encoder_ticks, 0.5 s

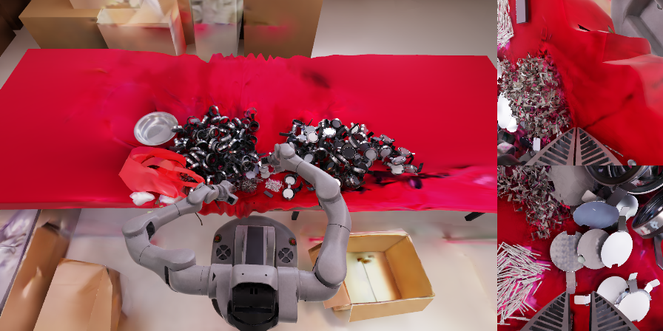R joints 3 -19 -110 -61 19 -28 51, 693 -95 56, 29 5 -96, 94 18 29, 22. L joints 36 64 77 -115 24 18 -40, 570 128 14, 49 -31 -81, -66 48 -58, 0. Camera -147 3 1425, 53 3 -85, 5 -100 0
2085,1829,793,1349,2269,1726,2625,22,2456,2772,2922,737,2327,2248,1589,0

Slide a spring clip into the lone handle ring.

2085,1829,793,1349,2269,1726,2625,24,2472,2801,2925,693,2334,2265,1594,0
